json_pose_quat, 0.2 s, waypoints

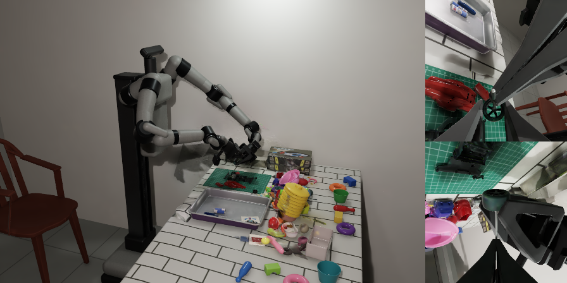R 465 -15 139, 48 61 -63, -56 77 31, 1. L 445 -11 104, -35 -89 -29, -74 8 67, 21. Camera 908 -1657 834, -32 88 -34, 94 34 0
{"right": {"position": [0.465, -0.015, 0.139], "rotation": [0.343, -0.219, 0.875, 0.263], "gripper": 0.001}, "left": {"position": [0.445, -0.011, 0.104], "rotation": [0.585, 0.667, -0.444, 0.124], "gripper": 0.021}}

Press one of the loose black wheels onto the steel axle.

{"right": {"position": [0.464, -0.015, 0.139], "rotation": [0.342, -0.219, 0.875, 0.263], "gripper": 0.000}, "left": {"position": [0.447, -0.010, 0.106], "rotation": [0.578, 0.671, -0.447, 0.123], "gripper": 0.000}}
